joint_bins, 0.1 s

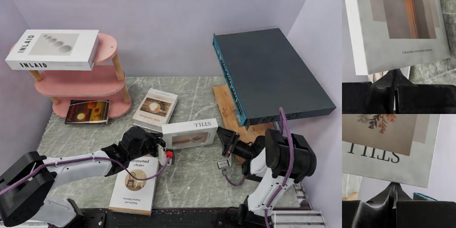R joints -15 109 16 83 -75 -114, 332 -233 115, 50 87 -4, -20 16 97, 0. L joints -47 88 40 20 6 67, 306 1 115, 53 -71 -46, -60 8 -80, 0. Camera -89 -44 844, 57 1 -82, 0 -100 -1

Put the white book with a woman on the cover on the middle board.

127 127 127 127 129 128 0 129 126 126 128 130 128 0
